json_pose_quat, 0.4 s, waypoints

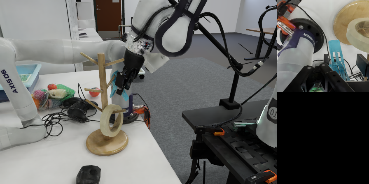R 447 -307 194, 25 -23 -94, 68 73 0, 52. Camera 590 394 503, -25 -88 -41, -96 28 0
{"arm": {"position": [0.447, -0.307, 0.194], "rotation": [0.162, 0.361, 0.916, -0.063], "gripper": 0.052}}

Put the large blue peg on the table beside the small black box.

{"arm": {"position": [0.450, -0.309, 0.192], "rotation": [0.162, 0.354, 0.919, -0.061]}}
